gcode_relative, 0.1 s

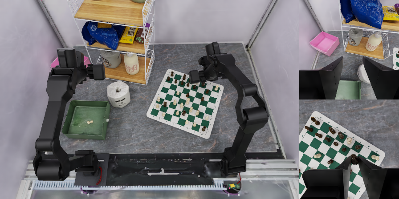R 422 -234 112, 33 6 -94, 17 -99 0, 13. L 353 307 286, 76 2 -65, 3 -100 0, 39. Camera -172 13 946, 49 3 -87, 1 -100 -3

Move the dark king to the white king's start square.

T1 G91 G1 X-13.0 Y18.4 Z-0.4 A-0.3 B0.0 C3.0 S8.6
T2 G91 G1 X0.0 Y0.0 Z0.0 A0.0 B0.0 C0.0 S40.1
